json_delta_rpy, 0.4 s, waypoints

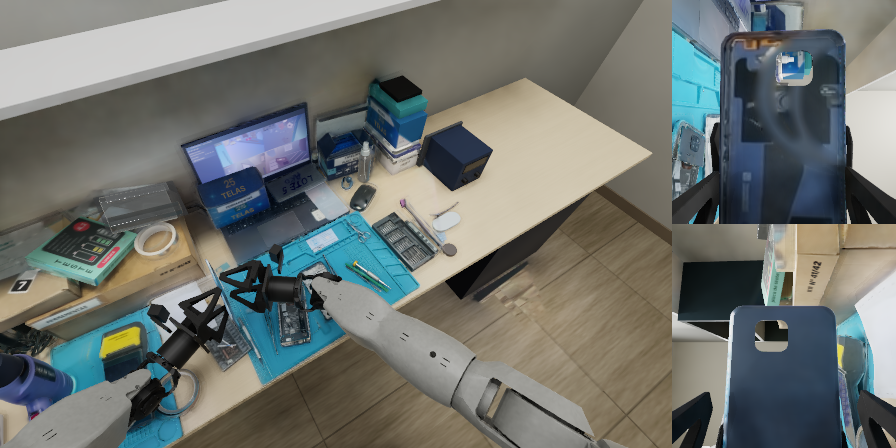R 481 294 144, 6 100 2, -2 3 -100, 89. L 443 307 146, 86 -52 -4, 3 -3 100, 76. Base. Camera 159 61 816, 59 0 -81, 0 -100 0

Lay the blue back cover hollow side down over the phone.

{"right": {"position": {"x": -0.1, "y": 5.3, "z": 2.7}, "rotation": {"roll": 0.3, "pitch": -0.1, "yaw": 0.0}, "grip": 1.00}, "left": {"position": {"x": -0.1, "y": 0.0, "z": 0.0}, "rotation": {"roll": 0.0, "pitch": 0.1, "yaw": 0.0}, "grip": 0.67}}
